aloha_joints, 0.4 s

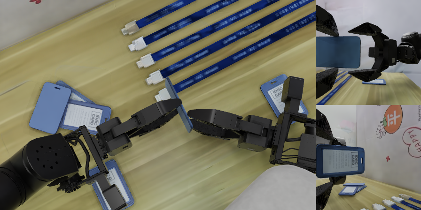R joints 30 -20 -2 -106 -90 42 27, 313 -77 145, 65 76 0, 0 0 -100, 87. L joints -68 33 -122 -79 -41 -17 50, 338 -76 144, 1 -100 0, 0 0 -100, 68. Camera 192 41 1020, 18 -9 -98, -44 -90 0
[-1.179, 0.571, -2.129, -1.379, -0.707, -0.300, 0.870, 0.74, 0.524, -0.346, -0.033, -1.858, -1.578, 0.738, 0.470, 0.94]

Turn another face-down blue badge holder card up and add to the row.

[-1.178, 0.570, -2.128, -1.377, -0.707, -0.299, 0.870, 0.61, 0.519, -0.352, -0.030, -1.856, -1.581, 0.742, 0.471, 0.60]
